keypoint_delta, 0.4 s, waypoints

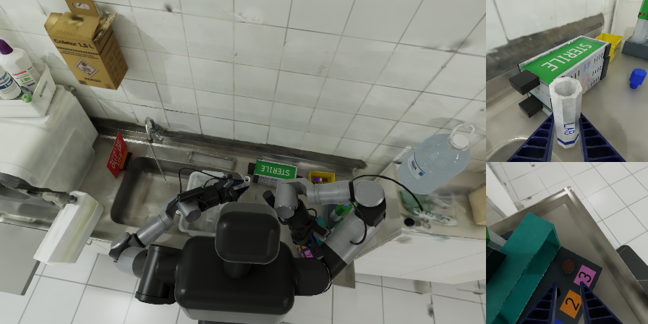R 281 1138 243, 51 77 -39, -61 0 -80, 28. L 28 1163 505, 85 26 46, 48 0 -88, 28. Camera 1239, 1 88 47, 100 -1 0

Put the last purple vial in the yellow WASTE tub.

R518535486503500502497500495 L500500500493500512506500488
